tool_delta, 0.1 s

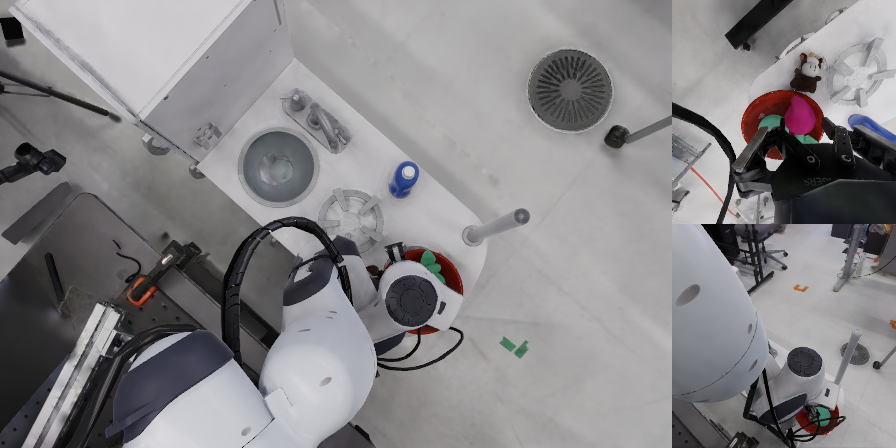R 125 1195 -23, 7 100 7, -28 -4 96, 66. Camera 1289, 0 100 7, 100 0 0

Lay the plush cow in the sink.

R505507463502497514499
